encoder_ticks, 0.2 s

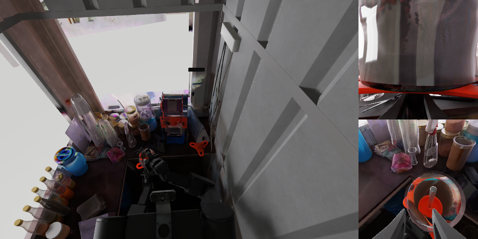R joints -38 2 62 -107 -23 -33 63, 421 135 247, 64 59 -50, 65 -76 -6, 32. L joints 10 -1 -10 54 2 10 56, 495 164 51, 86 -4 50, 0 -100 -8, 18. Camera -100 -62 1188, 67 -2 -75, -7 -100 -3
1614,2076,2750,828,1782,1672,2761,32,2163,2038,1932,2667,2075,2158,2681,18

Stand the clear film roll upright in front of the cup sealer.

1589,2066,2761,844,1777,1689,2788,33,2163,2038,1932,2667,2075,2158,2681,0
